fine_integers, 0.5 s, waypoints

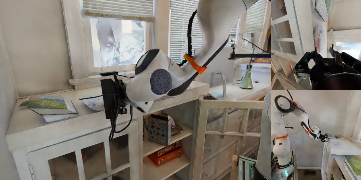R 591 67 47, 86 -32 -40, 34 -24 91, 59. Camera 127 547 277, 55 -79 -27, -82 -57 -3
59119,6731,4650,17778,10926,8368,5938

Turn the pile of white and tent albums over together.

50239,138,5232,21617,175,13807,5981
